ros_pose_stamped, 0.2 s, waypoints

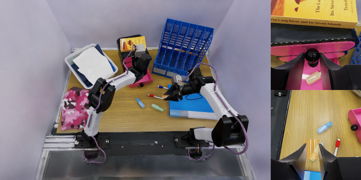R 210 -133 196, -3 94 -34, 100 3 0, 23. L 515 24 165, 95 16 -26, 17 -99 0, 30. Camera -164 42 953, 48 -1 -87, -1 -100 0
right_pose: {position: {x: 0.2100, y: -0.1335, z: 0.1963}, orientation: {x: -0.569, y: -0.587, z: -0.402, w: 0.412}}
right_gripper: {position: 0.0231}
left_pose: {position: {x: 0.5146, y: 0.0242, z: 0.1652}, orientation: {x: -0.790, y: -0.066, z: -0.607, w: 0.050}}
left_gripper: {position: 0.0300}

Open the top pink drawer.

right_pose: {position: {x: 0.2100, y: -0.1335, z: 0.1964}, orientation: {x: -0.569, y: -0.587, z: -0.402, w: 0.412}}
right_gripper: {position: 0.0004}
left_pose: {position: {x: 0.5008, y: 0.0167, z: 0.1603}, orientation: {x: -0.793, y: -0.066, z: -0.604, w: 0.050}}
left_gripper: {position: 0.0000}
